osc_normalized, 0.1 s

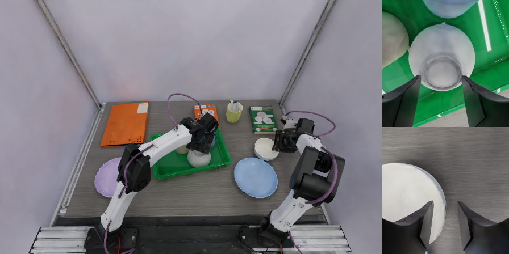R 384 -443 58, 58 8 -81, 0 -100 -10, 34. L 358 -53 91, 38 -14 -91, -34 -94 0, 54. Camera -126 -23 882, 62 1 -78, 0 -100 -2

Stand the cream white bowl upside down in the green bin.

[0.000, 0.000, 0.000, 0.000, 0.000, 0.000, 1.00, -0.003, -0.002, 0.002, 0.000, 0.000, 0.000, -0.67]
